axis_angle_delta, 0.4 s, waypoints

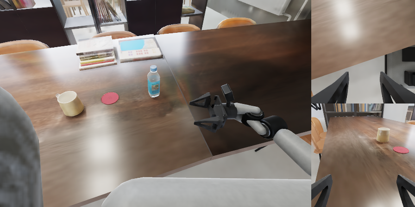R 423 -74 136, -3 100 -5, 100 3 0, 89. L 99 496 212, 46 1 -89, 0 -100 0, 41. Base. Camera 64 60 552, 69 1 -72, 1 -100 0

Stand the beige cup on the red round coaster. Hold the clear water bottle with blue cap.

right position: 0.0 0.0 0.0; rotation: -0.29 -0.11 -0.95 0.8; gripper: 8.9
left position: 0.1 0.1 -0.1; rotation: 0.09 0.61 -0.79 1.0; gripper: 4.1
base: 1.9 0.1 -1.3
